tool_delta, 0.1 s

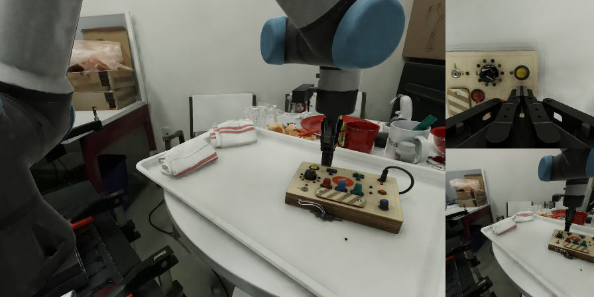R 225 244 470, -1 100 0, 51 1 86, 1. Camera 313, -2 40 92, 100 6 0

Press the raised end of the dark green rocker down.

R465502503500500499499
